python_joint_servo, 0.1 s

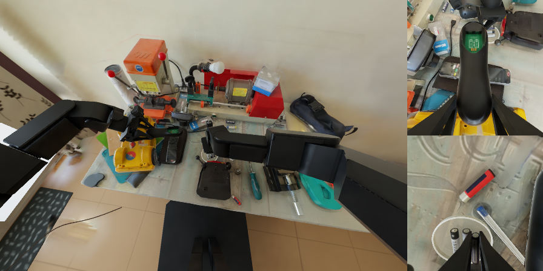R joints -41 14 87 -89 -61 -63 65, 463 -23 23, 8 2 -100, 22 -97 0, 9. L joints 25 -51 -35 87 46 -65 -35, 472 226 159, 7 -69 -72, -99 -11 0, 41. Torso joints 20. Base. Camera 216 25 594, 49 -1 -87, 0 -100 1
right.servo_j([-0.717, 0.249, 1.518, -1.558, -1.066, -1.107, 1.132])
right.gripper.move(0.009)
left.servo_j([0.436, -0.894, -0.605, 1.521, 0.797, -1.133, -0.611])
left.gripper.move(0.041)
torso.move(0.020)
base.move(0.000, 0.000, 0.000)

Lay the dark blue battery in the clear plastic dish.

right.servo_j([-0.719, 0.249, 1.518, -1.558, -1.067, -1.107, 1.132])
right.gripper.move(0.022)
left.gripper.move(0.031)
